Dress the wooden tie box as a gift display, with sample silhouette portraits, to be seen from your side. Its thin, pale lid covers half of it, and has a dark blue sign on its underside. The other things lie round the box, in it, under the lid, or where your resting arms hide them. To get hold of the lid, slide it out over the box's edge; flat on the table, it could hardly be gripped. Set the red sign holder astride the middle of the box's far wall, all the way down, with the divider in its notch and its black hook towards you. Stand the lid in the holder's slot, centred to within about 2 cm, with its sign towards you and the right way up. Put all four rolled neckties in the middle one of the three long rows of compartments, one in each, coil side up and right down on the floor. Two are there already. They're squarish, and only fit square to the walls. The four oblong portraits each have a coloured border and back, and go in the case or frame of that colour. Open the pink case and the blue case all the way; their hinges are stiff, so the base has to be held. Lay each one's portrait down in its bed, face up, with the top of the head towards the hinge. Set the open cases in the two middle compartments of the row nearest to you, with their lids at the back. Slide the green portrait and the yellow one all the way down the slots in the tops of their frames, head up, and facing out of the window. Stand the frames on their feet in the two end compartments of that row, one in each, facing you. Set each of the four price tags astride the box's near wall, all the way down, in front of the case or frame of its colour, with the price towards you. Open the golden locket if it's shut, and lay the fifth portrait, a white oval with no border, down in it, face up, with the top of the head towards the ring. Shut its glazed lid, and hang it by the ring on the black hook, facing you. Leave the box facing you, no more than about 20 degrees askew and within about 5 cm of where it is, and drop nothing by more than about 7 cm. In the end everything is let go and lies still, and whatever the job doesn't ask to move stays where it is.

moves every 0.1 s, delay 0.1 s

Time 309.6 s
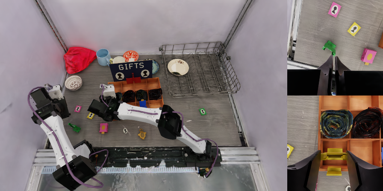C560 R453713360492558581599499510046 L397699339484582555596501527000

hold
R500505500
R500505500
R500504500
R500505500
R500504500
R500504500
R500504500
R500504500
R500504500
R500508499
R499513498
R499515498
R500517498498500500490
R500520499
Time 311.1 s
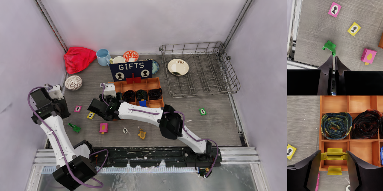C560 R453711361492557582600501509046 L397699339484582555596501527000

R500522499
R499525499
R498529499
R498529499
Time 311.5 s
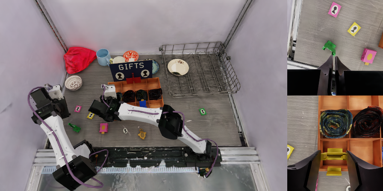C560 R453715360492558581600500509046 L397699339484582555596501527000

R497528499
R497526499
R498522499
R498522499
